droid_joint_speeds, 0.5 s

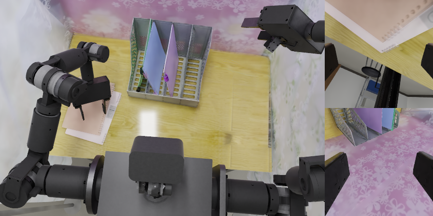R joints -87 -95 100 -67 31 -79 29, 434 -233 589, 46 52 -72, 6 79 61, 65. L joints -38 106 -106 80 -11 79 -49, 295 302 98, -56 -2 -83, 44 -86 -28, 86. Camera -12 -12 1239, 30 2 -95, 8 -100 1

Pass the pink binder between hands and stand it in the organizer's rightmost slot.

[0.00, 0.00, 0.00, 0.00, 0.00, 0.00, 0.00, 0.25, -0.07, -0.31, -0.79, 0.74, 0.88, -0.68, 0.21, 0.00]
